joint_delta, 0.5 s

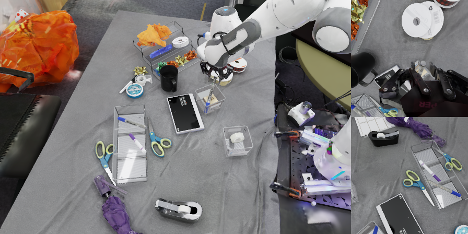R joints -4 26 -26 -124 20 146 -129, 483 -286 96, 0 -1 -100, -99 12 0, 43. Camera 472 571 1019, 12 -56 -82, -98 -21 0

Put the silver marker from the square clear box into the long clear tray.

R499487494501490487502457
